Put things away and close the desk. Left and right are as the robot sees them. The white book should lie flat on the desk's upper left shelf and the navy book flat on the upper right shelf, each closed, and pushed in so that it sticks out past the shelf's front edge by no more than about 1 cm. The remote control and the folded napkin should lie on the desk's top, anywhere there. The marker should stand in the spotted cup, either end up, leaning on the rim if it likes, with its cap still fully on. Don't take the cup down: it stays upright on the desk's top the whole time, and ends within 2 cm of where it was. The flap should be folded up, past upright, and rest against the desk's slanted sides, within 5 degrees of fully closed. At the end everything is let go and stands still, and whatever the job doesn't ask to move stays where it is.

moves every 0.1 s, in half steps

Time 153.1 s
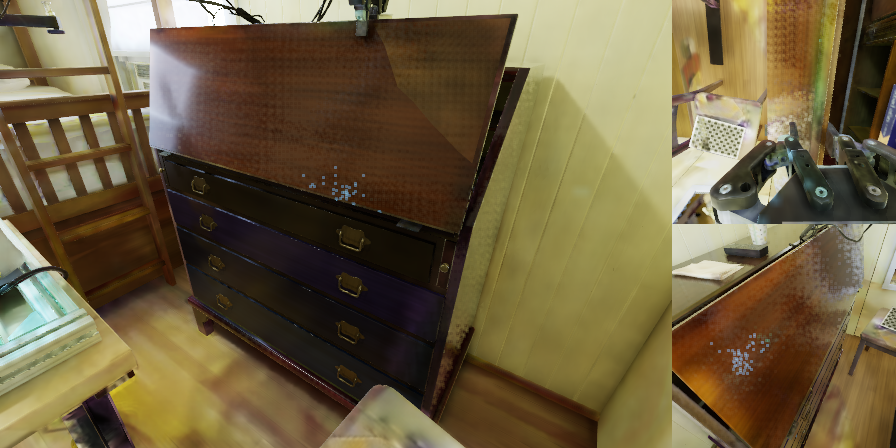C528 R513497425498600495554506584033e415437364

R526514518503508502500
R526514515502508501500
R526514515502508501500
R525514514502508501500
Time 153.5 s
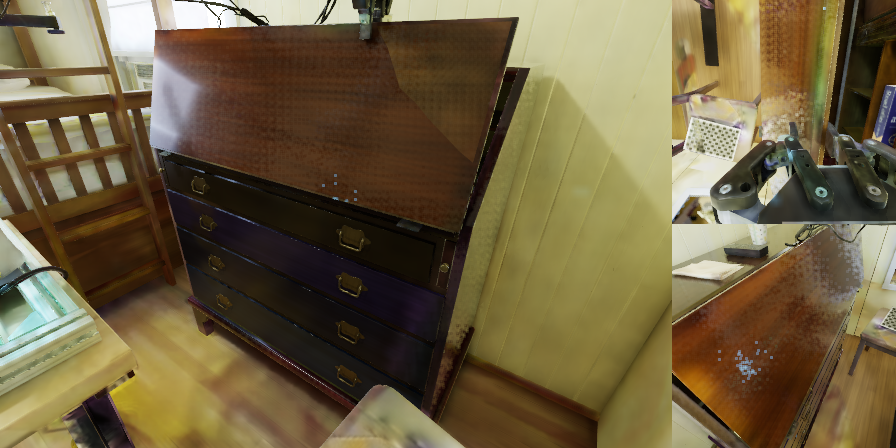C528 R515498428498600496554504584033e417439365

R525514514502508501500
R521512509502508501500
R518510504502508501500
R514508501500508503500
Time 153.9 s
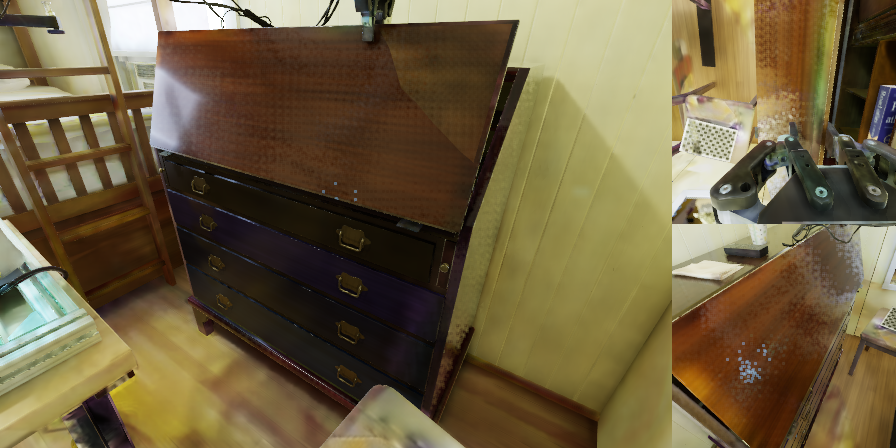C528 R516499430499600497554503584033e418441366

R514508498499508502500
R514508498499508502500
R512506497499508502500
R511506493499506502500
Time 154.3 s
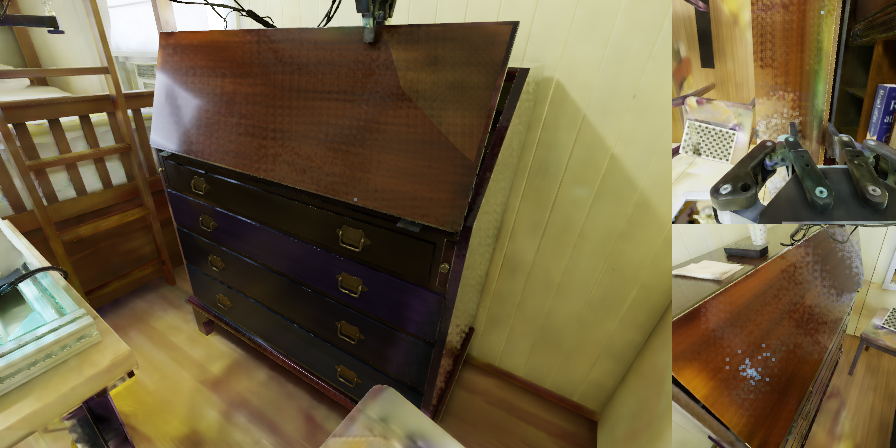C528 R517499431498600498555503583033e419442367

R509504492
R507504491
R506504489
R504504488
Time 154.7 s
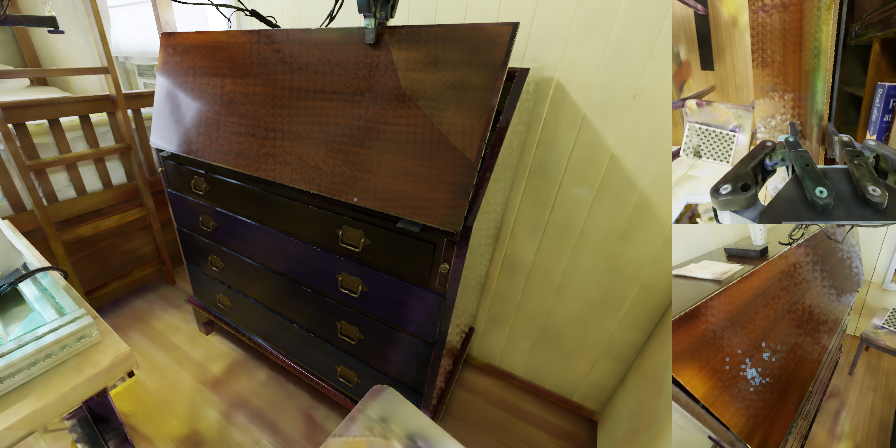C528 R518499431498600498556503583033e420444367

R501504488
R503502487
R510514500500500497523
R519526512504500495523
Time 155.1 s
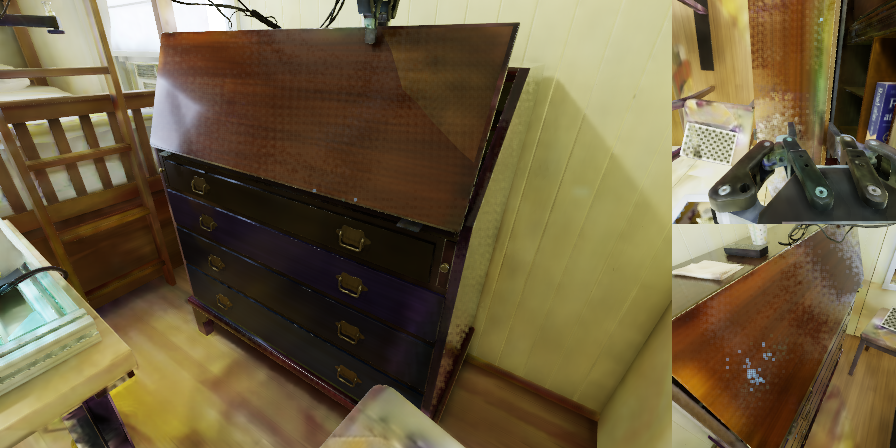C528 R518500431498600498556503583041e420444368

R526536525508500493520
R532542537509500492510
R534540541510500490500
R530538539509500492500
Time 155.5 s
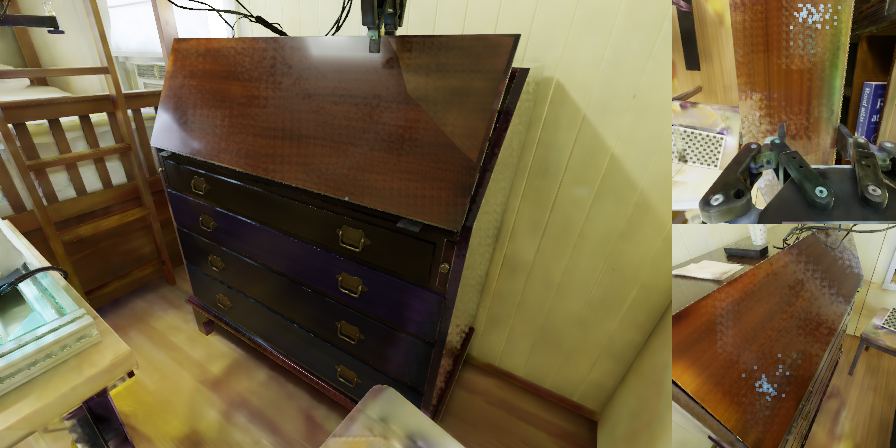C528 R522505437501600503556497583056e422447369

R527534534508500493500
R525532530506500495500
R522524527505500496500
R520518526
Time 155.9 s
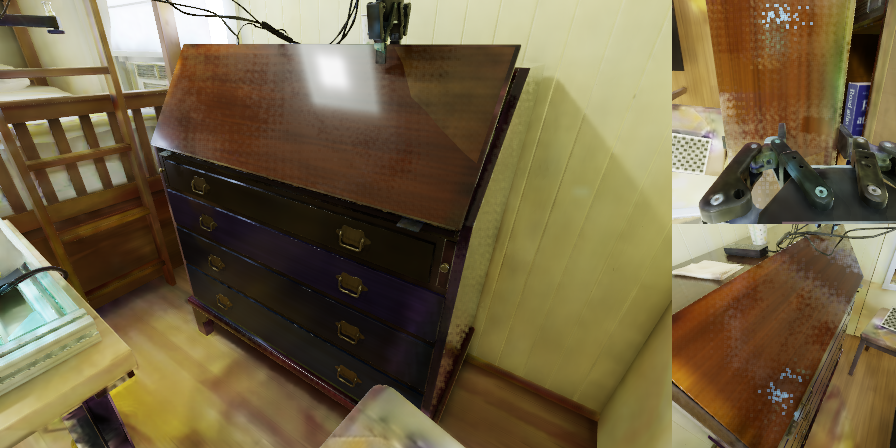C528 R526509442504600507556492582056e424450371

R522512524502500497500
R522508527504500495500
R516502518
R515496517
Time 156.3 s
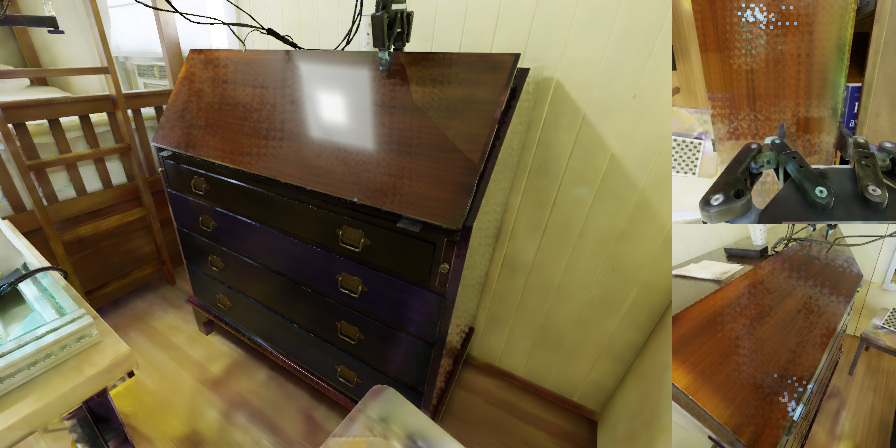C528 R529512446505600508556490582056e426455375

R513492515504500498500
R513490515
R508488509
R507488508504500498500e502506507
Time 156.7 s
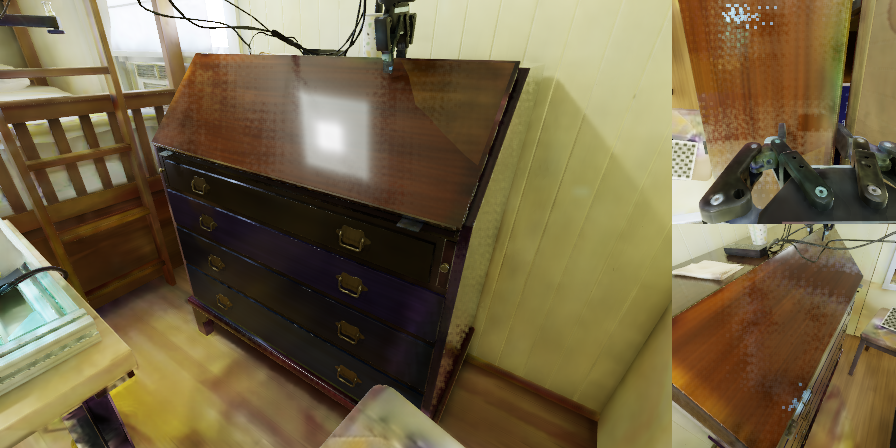C528 R531513449507599510557488582056e427459377

R506488505e501504506
R506488505
R508488509
R508488509
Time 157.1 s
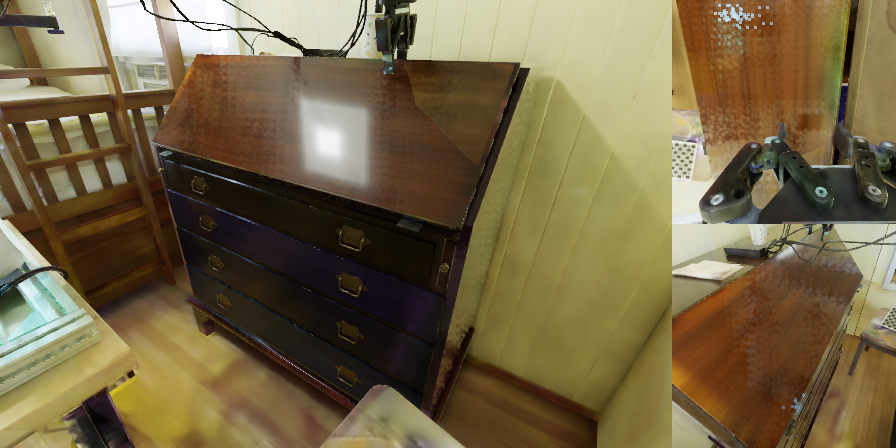C528 R531513450506599510557488581056e427460378

R508488509e501504506
R508488509505498496500e500500500
R508488509505496496500e500496497
R508488509505496496500
